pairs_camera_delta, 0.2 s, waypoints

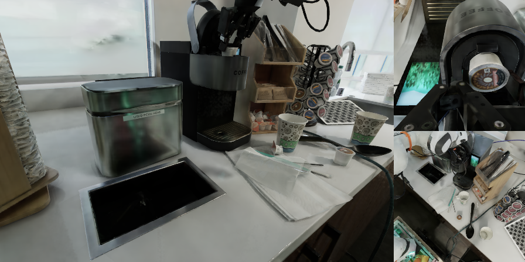R 93 -241 549, -29 70 65, -76 24 -60, 50. Camera 315, 4 -91 -41

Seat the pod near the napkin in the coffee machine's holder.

position x=-4 y=+14 z=+9 rotation rx=+0.9 ry=-1.0 rz=+0.2 grip=-40
